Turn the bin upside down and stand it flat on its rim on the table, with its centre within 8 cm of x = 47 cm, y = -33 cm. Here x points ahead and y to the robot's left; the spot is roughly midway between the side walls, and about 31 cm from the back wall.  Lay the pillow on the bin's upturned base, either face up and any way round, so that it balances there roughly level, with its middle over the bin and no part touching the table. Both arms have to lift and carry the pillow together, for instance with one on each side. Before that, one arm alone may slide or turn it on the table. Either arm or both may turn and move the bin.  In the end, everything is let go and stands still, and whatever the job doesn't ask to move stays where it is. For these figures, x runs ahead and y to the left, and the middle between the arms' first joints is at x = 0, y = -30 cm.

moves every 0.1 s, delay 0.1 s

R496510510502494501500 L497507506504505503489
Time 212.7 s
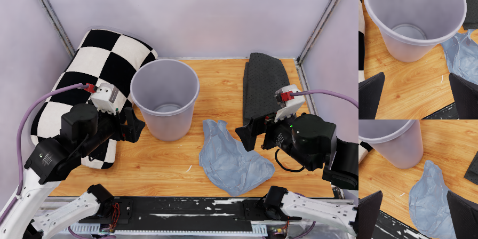C560 R547649337457538582590517540088 L460657348542542581591481463087

R492520521504489501500 L493513512507511506489
R485533536508480503500 L489522521513520511475
R471532540513467506500 L492521526519529513482
R458528544518457508500 L498519528524538515470
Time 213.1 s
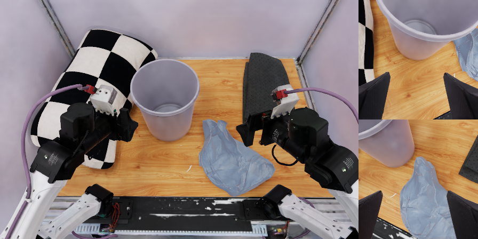C560 R550662346459542581591517537088 L454665353540545580592488462066

R453522544523452509500 L503517528527544516482
R451518546526451509500 L505515530529546517471
R457518548527454509500 L505517532530547517482
R462517547528457509500 L506521533532546516474
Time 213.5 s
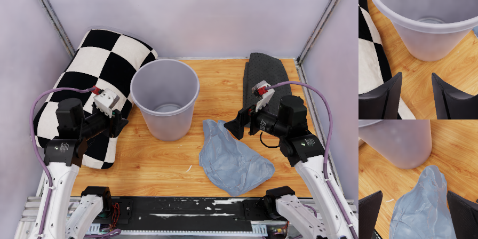C560 R540683363428534560568522569088 L449678364558541571574510434027

R466516546529460510500 L505523534533545515485
R468515543529463510500 L508523533534542512485
R469514540529465510500 L510521533534539509495
R468511535528468510500 L513521531533534506500
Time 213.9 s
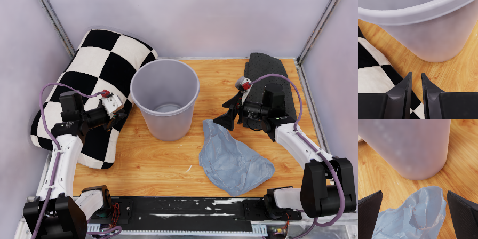C560 R532697377411524539544521587088 L448689374573539556548529417008

R466507535527470510500 L515518528532530503500
R462501529525475511500 L515517528530527501500
R455501522521477511500 L515519528528526500500
R457499513516481510500 L513515525525523499494
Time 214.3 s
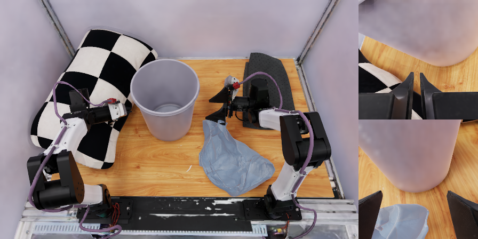C560 R522708388402512519520512597088 L450701383584533542524548415006

R463496510512484509500 L512506523524521499494
R478488507510490507500 L510491516520515498500
R488484504508494505500 L510484507515511497500
R495483501506496503500 L509484499508508496500
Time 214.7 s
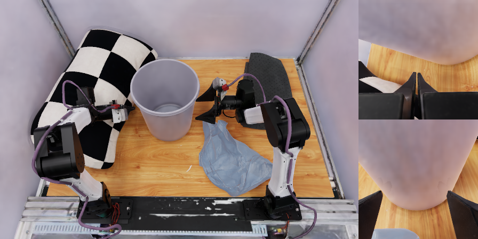C560 R512712391400504506506505600088 L451708390589530534509563423000

R496486501504497502500 L509486497505506495500
R496489501503498501500 L508487497503505495500
R496489501502498501500 L508488496501504495500
R497491501 L507490497501504496500
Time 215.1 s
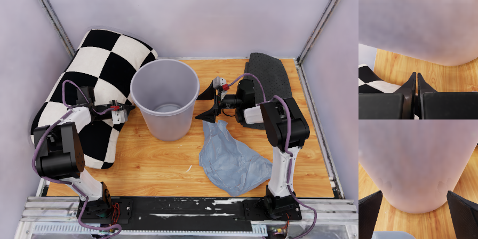C560 R512710391400502504505503600088 L452707390590528533507565425000

R497493500 L506492498501503497500
R498496499 L504495498
R499498499 L502499498
hold
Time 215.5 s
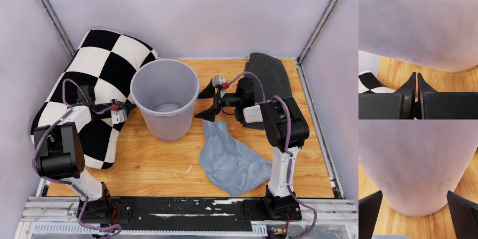C560 R511709391400502503503502600088 L454705390592524530507566425000

hold
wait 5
R492497499 L508501501
R484495499 L517501502499501500500
R482494496501499500500 L522500498499503498500
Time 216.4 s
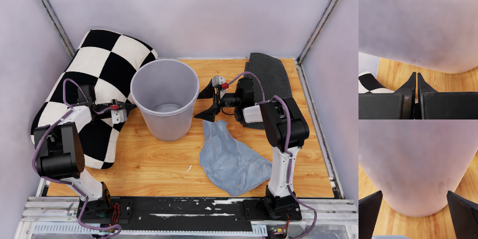C560 R510709390400502502502502600088 L456704389593523529506566425000

R483494496501499500500 L519498496499504496500
R484493493502497501500 L518494494500505495500
R482492491503495501500 L521492491500507494500
R481480491502495501500 L522479490499508493500
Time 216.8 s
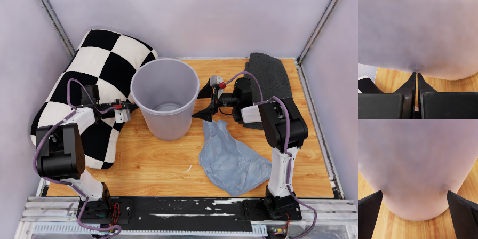C560 R509709391400502505505502600088 L457705390593523529508565425000

R480468490500495502500 L524466488498509492500
R480452490495495502500 L524450488494508491500
R481439490490495503500 L524435489490508490500
R483436491484496503500 L527432489485507489500
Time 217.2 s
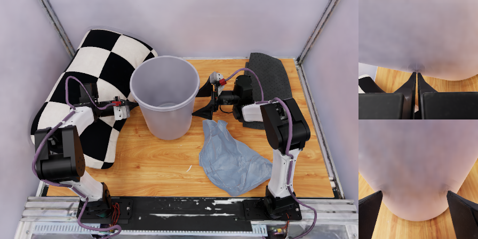C560 R509701392400502505505508600088 L457697391592523531510562422000

R485441491478496503500 L529438486479507488500
R490456490473495503500 L534454484474507488500
R494467491470495502500 L538465484471507488500
R498475493469496503500 L542473485470507488500
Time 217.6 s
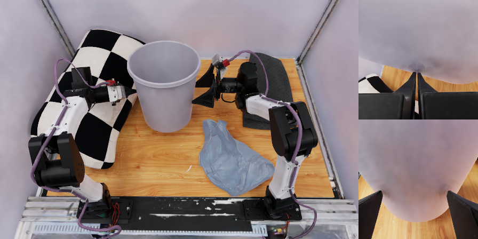C560 R510688393400500506505525597088 L458683393592522532516552416000

R499478494469497503500 L544478487470506488500
R500481497470499504500 L545483490470506488500
R501482501472500505500 L546485493471506489500
R501484504473502506500 L547486496473506489500
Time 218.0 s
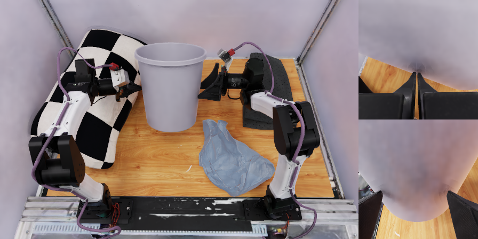C560 R516684393400500506505558582088 L464679394592525530524524406000

R501487506474502507500 L548486497474506489500
R500491506474502507500 L547487499475505490500
R500494505473502506500 L548487500476504490500
R500495505473502506500 L548487501477504490500
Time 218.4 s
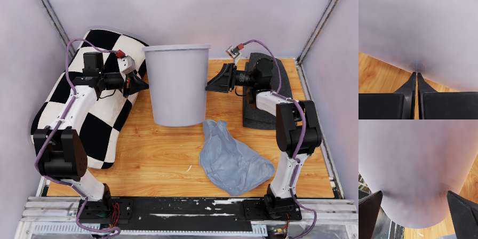C560 R522682396401497512506577563088 L470679397592527528530498405000

R500495505473502506500 L549487501478504490500
R499497505472502505500 L549488503478503490500
R498499505472502505500 L549489504478503491500
R497499505471502505500 L548490504478503491500
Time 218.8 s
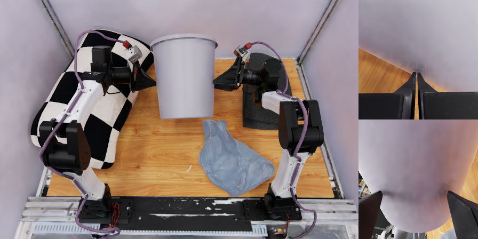C560 R528681399402497518506589545088 L475678400592527527533477409000

R497500505470502504500 L548491504478502492500
R496500506469502504500 L548493504477502492500
R496499507469503503500 L549494503477502492500
R495497507469503503500 L549493502477502492500
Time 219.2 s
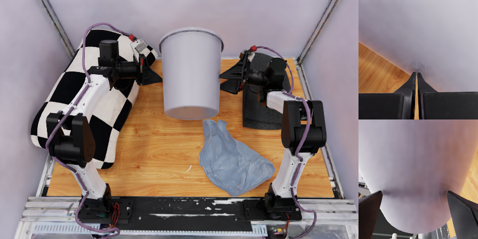C560 R534682401403500523504598520088 L481678405592528527538455419000

R495494508470503503500 L550491500478503492500
R494490509471503502500 L549488499479503491500
R494488509472504502500 L549486498479503491500
R492488508472504501500 L549487495477503491500
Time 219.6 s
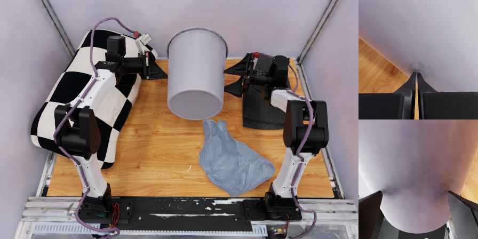C560 R539684404404505526502599486088 L485680411591531529542435436000

R491488507472504501500 L549488495477503491500
R488489507472503500500 L548490493476503491500
R487491507472503500500 L547491491475504491500
R484492507471502500500 L545492489474504491500
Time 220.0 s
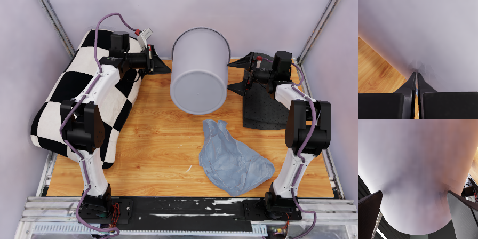C560 R542682407405512530499592461088 L488679417590531531543422454000

R483493506471502500500 L545494488473505491500
R481495506470501500500 L544496486473505491500
R479497506469500500500 L543497485472505491500
R478501507469500500500 L541500484471505491500
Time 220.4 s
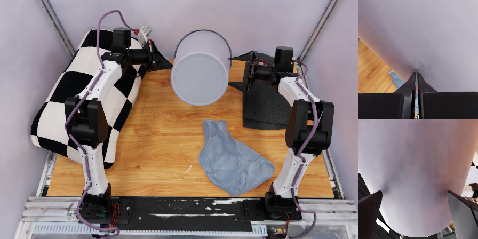C560 R543680410407519532497581442088 L489679421589533533542414471000

R477505507467499501500 L540500483471505490500
R477509506466499501500 L540500482472506490500
R476511505465499501500 L540497481474506490500
R475514504465498501500 L540493482478507490500
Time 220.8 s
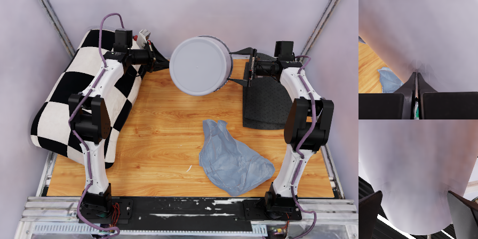C560 R544678414409528530494562422088 L489684425587538533540408500000

R475517503465498501500 L540490482481507490500
R474522502464498501500 L540488482486508490500
R474527500463497501500 L539487483490508490500
R474532499462497501500 L538489483494509491500
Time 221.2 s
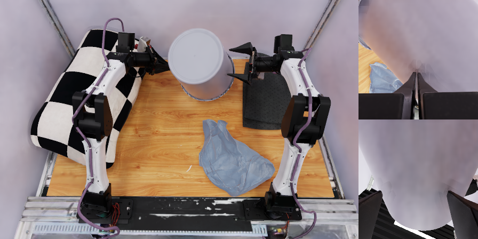C560 R544678417409534525491543410088 L489689426586541531537409518000

R474535498462496500500 L538491484497510492500
R474542495462496501500 L537498483499510492500
R474547493462495501500 L536505483500511492500
R474549490470495501500 L535508482502511492500
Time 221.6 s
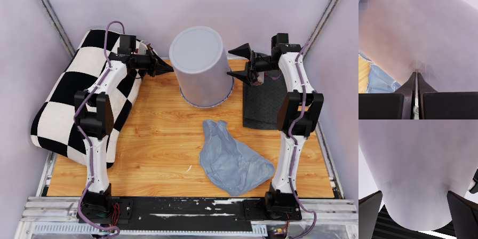C560 R545685420410540516489514402088 L489695426585543530536411527000

R475546489478495501500 L535508484504511492500
R475541489486495501500 L535506485506511492500
R476538490490495502500 L534503486507511492500
R478538493493496502500 L532506487506511492500
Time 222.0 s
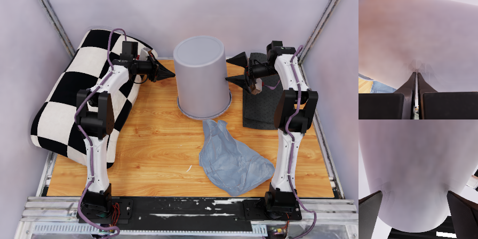C560 R544693419410542510489500401088 L489701426585543530536411528000

R479539494495496501500 L531512485504510493500
R480539495496496500500 L530518484502510494500
R480536496497496500500 L529523484500510495500
R482533497497497500500 L526525485499508497500
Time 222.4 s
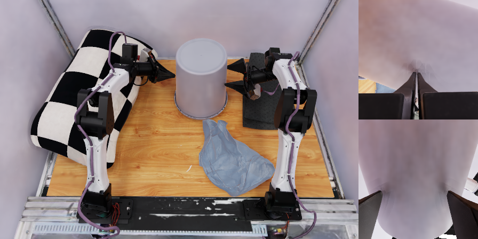C560 R545702418411544509489499401088 L489703427586540532534409523000

R483533496495497500500 L524528486498507498500
R486531496494498500500 L519530488497506499500
R489535497494498498500 L515532490496504500500
R496533497493499497500 L508530493495502501500
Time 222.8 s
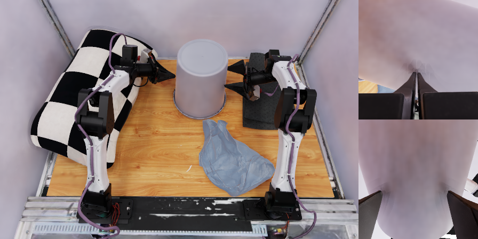C560 R545703419410542510489500401088 L489704428587538532532408521000

R503531498493500495500 L501527495495501502500
R511523497493500496500 L498515496496501502500
R519513497493499497500 L494501497497501502500
R523499497493499498500 L491484499
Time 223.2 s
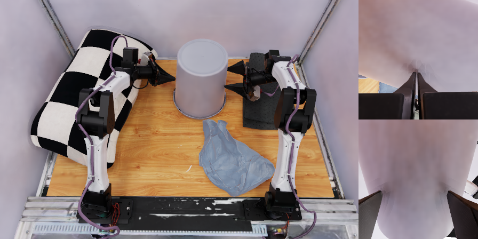C560 R545704419411544510489500401088 L489707426587540530533409525000

R525488495494499499500 L489468502
R522485492492500500500 L488457505505500501500
R516488489491499501500 L489454505506500500500
R508501490490499502500 L489464504505499500500
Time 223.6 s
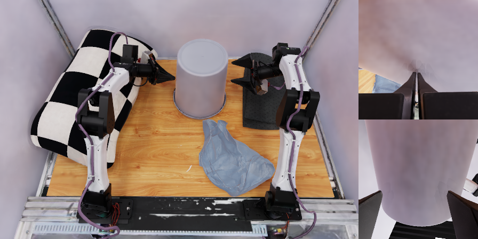C560 R552694421412546512488504401088 L489702425587542526535411528000

R505511491489499502500 L489472504505498500500
R503518492490499502500 L491479504506498500500
R503518494491499501500 L492482505507499500500
R503517496493499501500 L492483506507499500500
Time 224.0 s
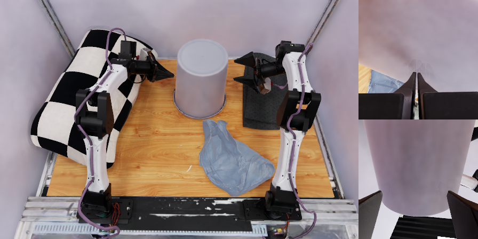C560 R553693419412546510489500401088 L488699424587542525534411530000

R503516497493500501500 L492482506507499500500
R503514498494500501500 L493483506507498500500
R502509498496500501500 L495485505506499500500
R501504498 L499490503505499500500
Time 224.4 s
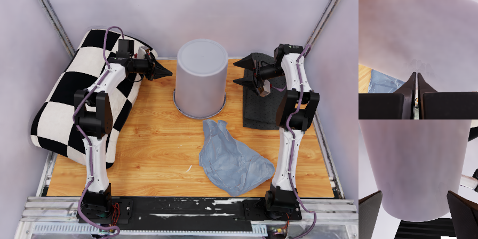C560 R552697419412546507490496401088 L486696425587541527534410527000

R501501499 L501498503
L501504502
L501506502
L501507501
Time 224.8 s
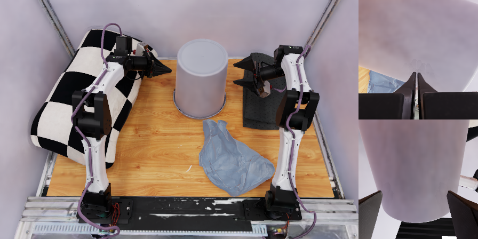C560 R553697418411546507490495401088 L486693426587540529534409523000

L501507500
L500507500
L500508500
L499508500
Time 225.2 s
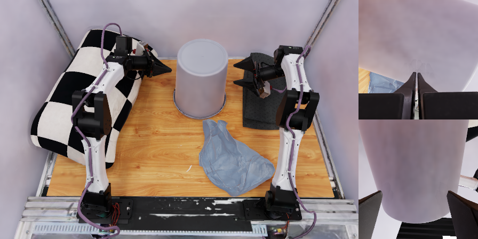C560 R553698418411546506490494401088 L486693426587539530533408522000

L500506500
L499505500
L500504500
L500503500
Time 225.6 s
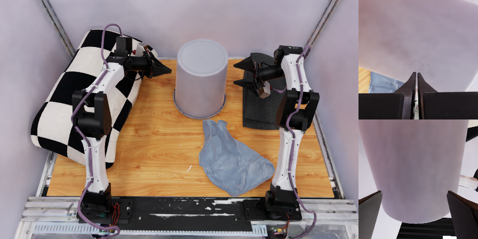C560 R553698418411546506490494401088 L486694426587540530534409523000

hold
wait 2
R502498498509500500495 L494494501504499503500
R503498496518500500495 L489487501509498506500
R506494492531499500491 L480475500518497512500
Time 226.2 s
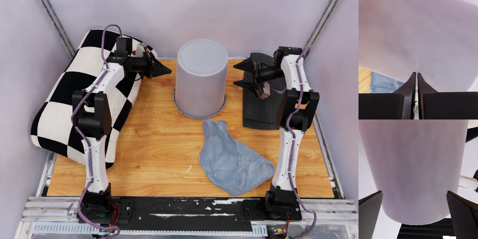C560 R553702416411546506489492401084 L486695426586541531535409523000

R509479494546499500494 L471461498526496517500
R510471497557499500490 L459451497532496521500
R510471499561499500493 L451450498534495524500
R509475500562498499489 L440464499531496528500
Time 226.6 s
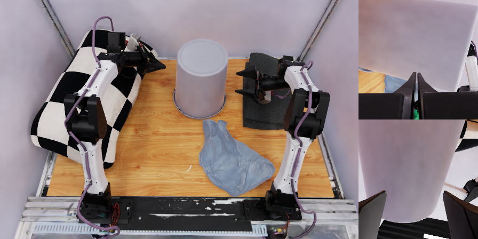C560 R555701410411541521488525404073 L476682426578543546549413500000

R508478501563497498493 L433480501526496531500
R506478498563496496488 L428493501520496532500
R504476494564495494492 L426495502518496533500
R500474489563494491487 L426491500517497533500
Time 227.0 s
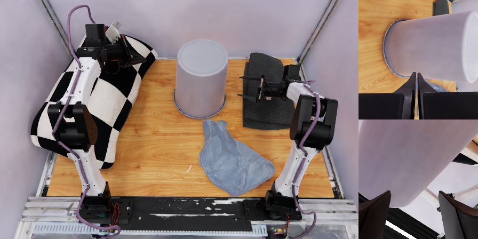C560 R557703407411527537489565425059 L456678428561551560571430487000

R497473485564494488492 L426486499518498532500
R494475481563493484486 L427483498518499532500
R491478477562494481491 L427483499517500532500
R489480476561494479485 L429485500516500531500
